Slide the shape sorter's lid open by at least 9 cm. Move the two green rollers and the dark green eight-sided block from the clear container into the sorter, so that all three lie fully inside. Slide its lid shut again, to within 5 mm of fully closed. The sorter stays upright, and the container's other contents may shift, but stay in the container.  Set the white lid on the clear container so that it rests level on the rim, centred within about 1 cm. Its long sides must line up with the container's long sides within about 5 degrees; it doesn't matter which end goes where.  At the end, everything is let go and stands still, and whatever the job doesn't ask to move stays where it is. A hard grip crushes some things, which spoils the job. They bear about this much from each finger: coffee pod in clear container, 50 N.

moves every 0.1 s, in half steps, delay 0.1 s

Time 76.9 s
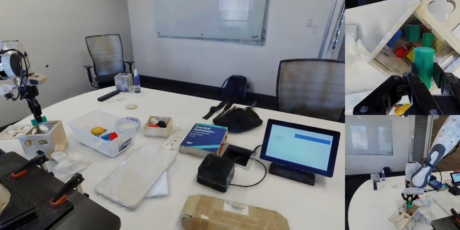C527 R342611473500600499431501573028e359461396

R504498498
R505504503
R503506507
R501506505
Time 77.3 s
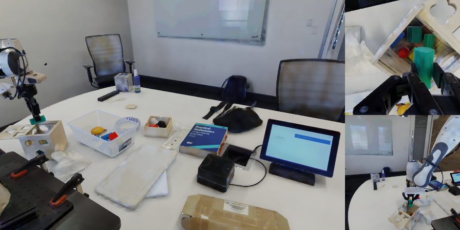C527 R342610472500600499432501573028e359460395

R499506506
R499506506
R499506506
R499506506
R499506506
R499506506
R499504506
R500502504
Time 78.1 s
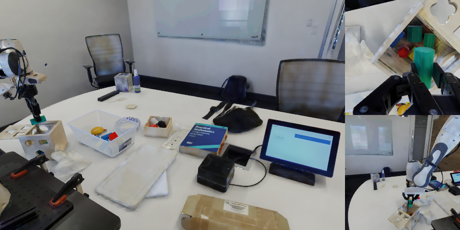C527 R342610472500600499432501573028e359460395

hold
hold
hold
hold
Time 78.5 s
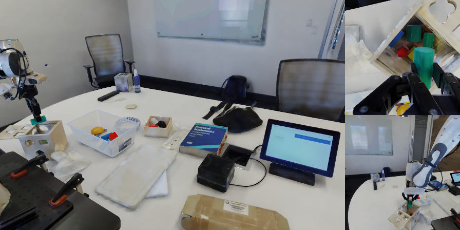C527 R342611473500600499431501573028e358461396

R500520500500498500490
R500542500
R501568503
R500588504
R499592506
R496588507
